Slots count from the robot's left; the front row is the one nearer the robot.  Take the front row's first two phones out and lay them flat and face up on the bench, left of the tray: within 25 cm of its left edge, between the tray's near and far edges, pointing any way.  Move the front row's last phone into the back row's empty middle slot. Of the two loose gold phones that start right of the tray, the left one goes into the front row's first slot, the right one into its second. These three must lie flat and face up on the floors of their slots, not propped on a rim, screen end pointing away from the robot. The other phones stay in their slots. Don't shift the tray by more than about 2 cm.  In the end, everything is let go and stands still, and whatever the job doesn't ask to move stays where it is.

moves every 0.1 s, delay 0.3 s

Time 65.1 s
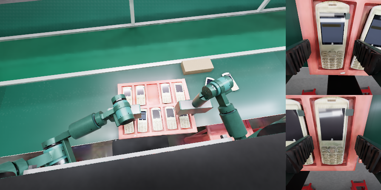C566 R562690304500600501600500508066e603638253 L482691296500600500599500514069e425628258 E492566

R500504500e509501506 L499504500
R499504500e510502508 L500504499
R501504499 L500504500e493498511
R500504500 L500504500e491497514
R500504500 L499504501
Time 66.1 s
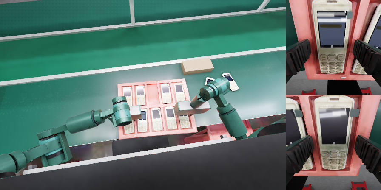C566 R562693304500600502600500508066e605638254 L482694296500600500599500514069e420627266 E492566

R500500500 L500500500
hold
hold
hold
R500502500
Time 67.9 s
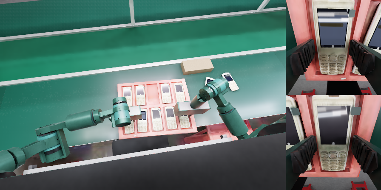C566 R562693303500600501600500508056e606638257 L481694296500600500599500514055e417626269 E492566

R478474519e480500537 L474481507500501500490
R466482529 L458489510e463503511
R456490536501499500490 L447497512500501501490e454504508
R451497541 L443502514
R450499542 L454513511
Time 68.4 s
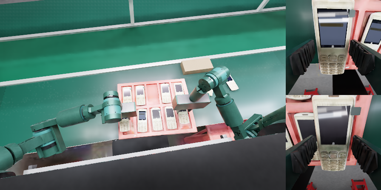C566 R554680311500600501600500508055e597637269 L471684298500600500599500512055e409626272 E492566

R449499542500499500490 L465523507500501501490
R452501539 L481527503
R456503536 L492529501
R471511524e486485525 L497521500
R484516513e498493517 L499512499
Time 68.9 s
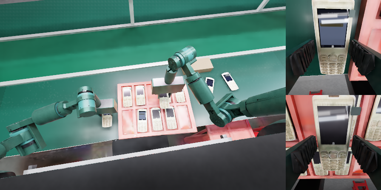C566 R527680332501600501600499509055e577630287 L450691303499600501599500510055e391627272 E492566

R495517505 L500505499
R499516501
R500510500
R500503500
hold
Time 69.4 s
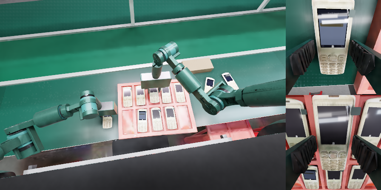C566 R519688339501600501600499509055e570624295 L450697303500600500600500510055e389628270 E492566

hold
R500504501500499500490
R499507502500498501490
R500507501
R500507500
R500507500e506500507
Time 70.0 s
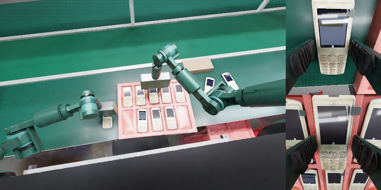C566 R518690340500600502599500510055e571624295 L450697303500600500600500510055e389628270 E492566

R500507500e507500508
R500506500
R500504501
R500502500
hold
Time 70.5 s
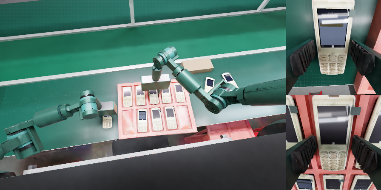C566 R519693339500600501599500511055e573625296 L450697303500600500600500510055e389628270 E492566

hold
hold
R500501500500500500514 L499501500499500500514
R500501500500500500510 L500501500499500500510
hold
hold
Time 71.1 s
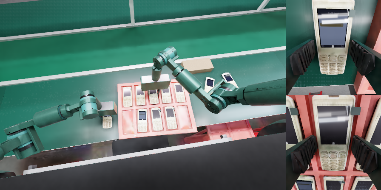C566 R519694340500600501599500511061e573625296 L449697303500600500600500510061e389628270 E492566

hold
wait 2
R500493500 L500493500
R500486500 L500485500
R509477502500503500500 L509476499500501499500
R519471503500505500500 L519469498500502499500
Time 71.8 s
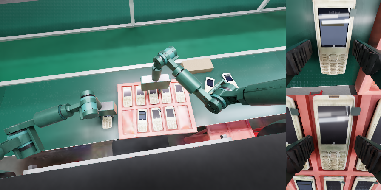C566 R519693339500600501599500511065e574625297 L449697303499600499600502510065e390628271 E492566

R539480506500506500508 L539478496500503500500
R555490509500506500508 L556488495500503500500
R564498510500507499500 L565494493500503499500
R567501510500508499500 L568498493500504499500e560487501
R567502509500508499500 L566500493500504500500
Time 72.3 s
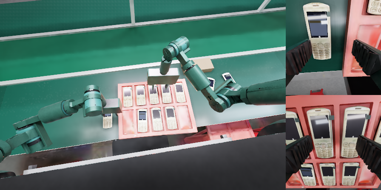C566 R534681342500600501600500502073e583627298 L464685301499600499600501506065e403624275 E492566

R567501509500507499500 L564500492500503500500
R567501509500507500500 L548504494
R567501510500508500500 L534507496
R567501510500508499500 L515511499e509487510
R568501510500508499500 L503513501
